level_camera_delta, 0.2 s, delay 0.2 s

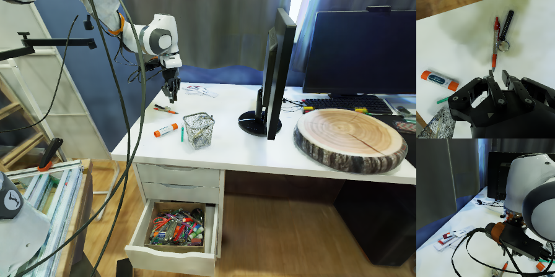R -165 423 913, 0 100 0, 37 0 93, 25. Camera 500, 0 58 82, 100 0 0

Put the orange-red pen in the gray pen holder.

R488536505500501500499
